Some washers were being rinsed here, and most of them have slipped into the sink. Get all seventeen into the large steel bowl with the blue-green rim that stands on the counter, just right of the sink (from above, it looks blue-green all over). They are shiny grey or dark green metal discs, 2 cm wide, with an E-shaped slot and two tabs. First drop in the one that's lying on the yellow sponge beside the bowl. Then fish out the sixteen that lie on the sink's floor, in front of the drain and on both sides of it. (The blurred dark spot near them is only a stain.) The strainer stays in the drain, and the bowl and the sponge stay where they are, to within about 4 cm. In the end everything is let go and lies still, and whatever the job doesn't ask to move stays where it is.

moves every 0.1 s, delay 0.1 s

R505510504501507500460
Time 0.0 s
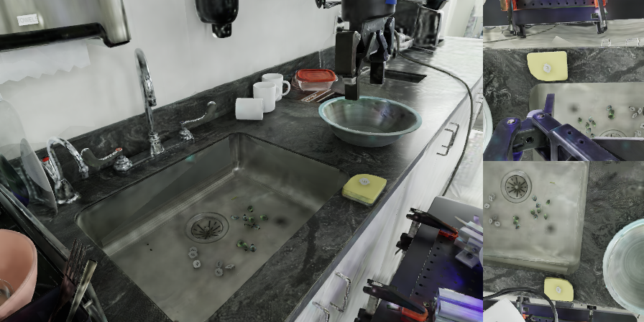C531 R551549376511599492431502427085e648462327

R509521508502515500460
R512530513503522500460
R514535515503525501468
R515536515504527501477
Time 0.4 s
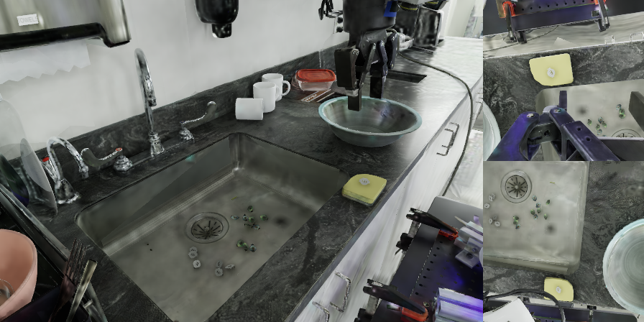C531 R553555378511599492423503436058e647462326

R514536514504527502486
R513536512504528502500
R513536511504528502500
R513536511504528502500
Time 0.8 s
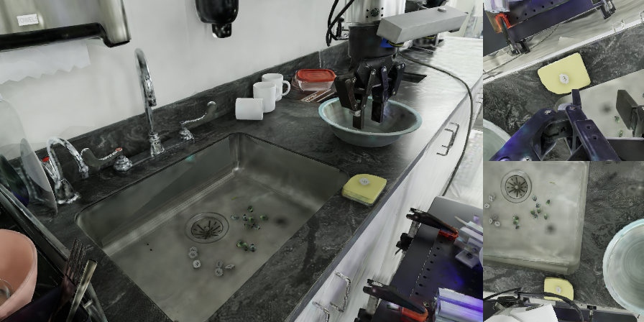C531 R557566383509599492409505458039e646462324

R512536511504528501500
R512536511504528501500
R511536511504527501500
R510535510504526501500
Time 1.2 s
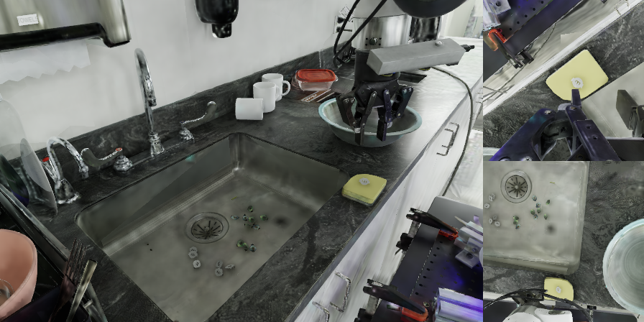C531 R561576386507600494402505483039e643462323

R508532509503523501500
R506527508502520501500
R503518506502514501500
R502515505501512501500
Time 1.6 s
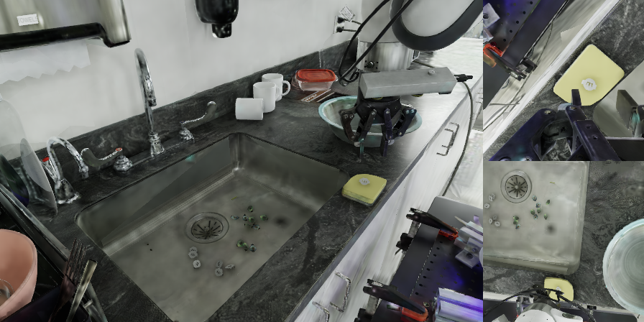C531 R564585388505600496400505504039e640461323

R501512504501511501500
R501512503501511501500
R501512503501510501500
R501512503502510500500
